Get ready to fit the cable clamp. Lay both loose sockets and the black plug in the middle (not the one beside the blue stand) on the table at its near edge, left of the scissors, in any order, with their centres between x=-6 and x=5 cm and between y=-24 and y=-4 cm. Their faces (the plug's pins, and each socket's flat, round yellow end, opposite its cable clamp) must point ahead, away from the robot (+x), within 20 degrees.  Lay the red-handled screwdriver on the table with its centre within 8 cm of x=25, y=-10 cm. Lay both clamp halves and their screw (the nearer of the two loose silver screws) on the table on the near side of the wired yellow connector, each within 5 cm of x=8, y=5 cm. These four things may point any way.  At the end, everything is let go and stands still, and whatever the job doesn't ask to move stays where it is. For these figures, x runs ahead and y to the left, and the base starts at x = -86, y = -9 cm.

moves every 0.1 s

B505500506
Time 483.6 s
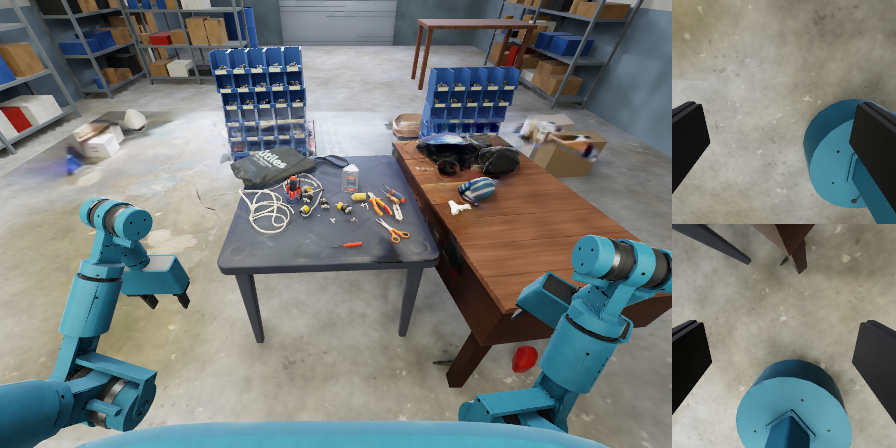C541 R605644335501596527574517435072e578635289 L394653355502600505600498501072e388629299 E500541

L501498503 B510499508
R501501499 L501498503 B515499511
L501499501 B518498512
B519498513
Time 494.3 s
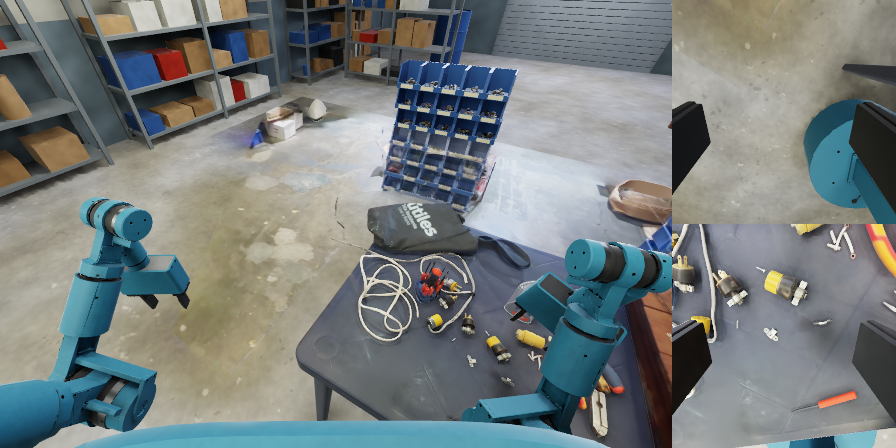C541 R609653334501597524562518424072e584643286 L397659353502600505600498502072e392635296 E500541

R502514499498515503500e505506490
R502516498497516503500e505507490
R502517497497518503500e506507490
R502518497497519503500e506507489
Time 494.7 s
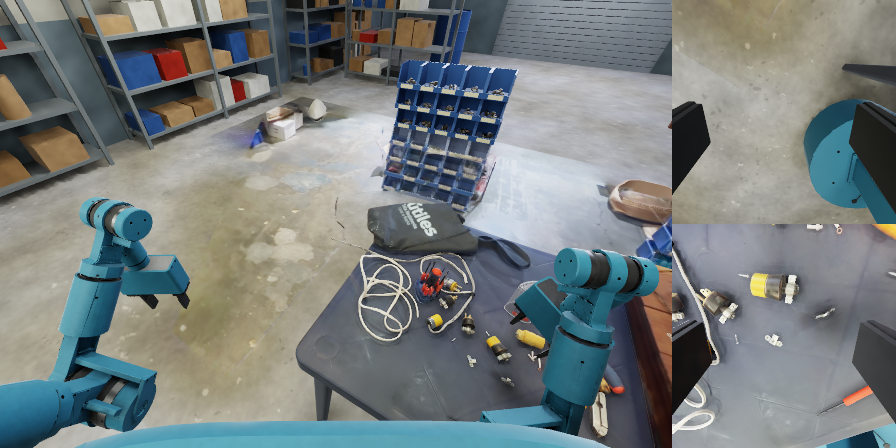C541 R610661333502598520536518408072e586646281 L397659353502600505600498502072e392635296 E500541

R501519497496519504500e506507489
R501520496496520504500e507507489
R502520495497520503500e507507487
R502521494497520503500e506507486
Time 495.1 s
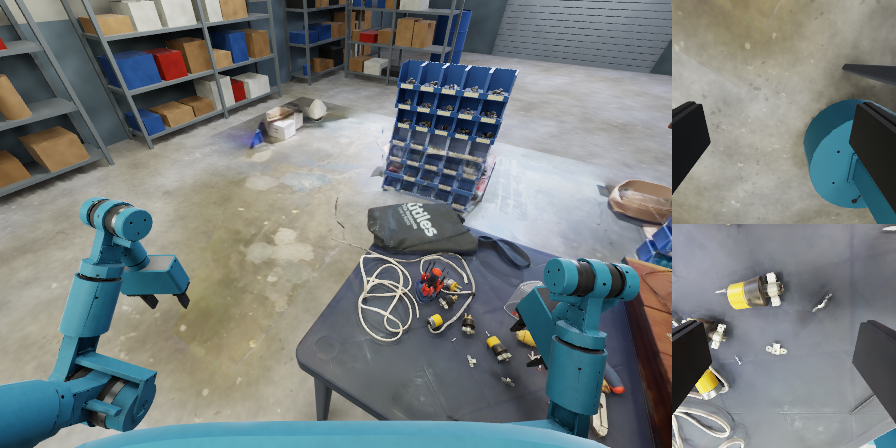C541 R611669332501599514505514401072e589649276 L397659353502600505600498502072e392635296 E500541

R501521494496521503500e506506487
R501521493496520502500e507506488
R501521493496519502500e507506487
R500520492496519502500e506505488
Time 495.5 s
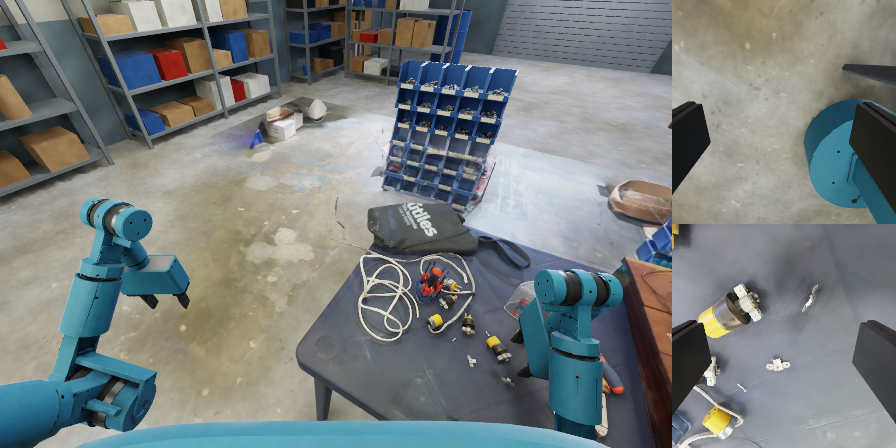C541 R611677329501600508474508404072e591652271 L397659353502600505600498502072e392635296 E500541

R500518492497518502500e505505489
R500518492497516501500e505504489
R501516493497515501500e505504490
R500514493497513501500e504503492
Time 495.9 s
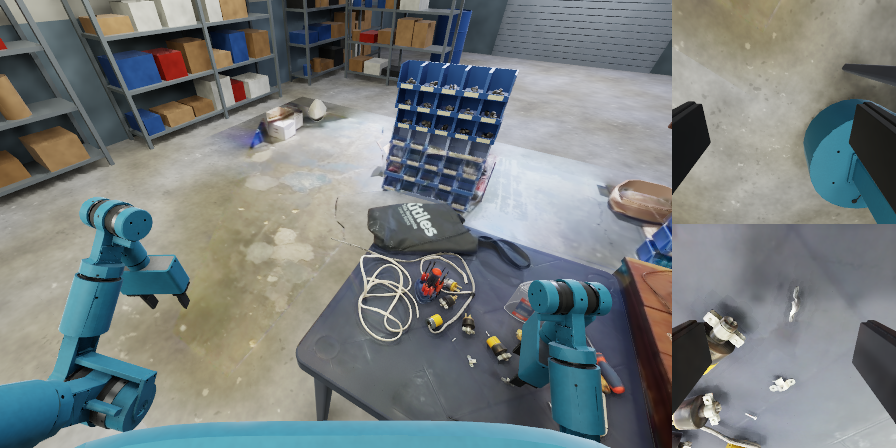C541 R611684327500600504451503413072e593653267 L397659353502600505600498502072e392635296 E500541

R500512494497511501500e504502493
R500510495498509501500e503502494
R501507496499507500500e502502495
R500504497499504500500e501501497
